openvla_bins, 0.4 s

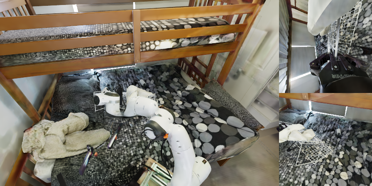R -169 20 1224, 38 -9 92, -4 99 12, 9. Camera 1192, -2 -75 -66

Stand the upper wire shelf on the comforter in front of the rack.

121 130 124 127 133 131 0
